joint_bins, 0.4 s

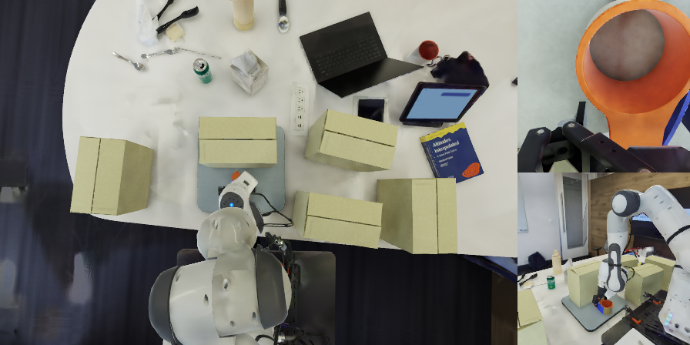R joints 14 44 -8 -142 -18 194 23, 433 75 58, 12 1 -99, -6 100 0, 88. Camera 451 8 1107, 4 -2 -100, 1 -100 2

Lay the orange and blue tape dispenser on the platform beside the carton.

129 81 126 95 125 114 127 254
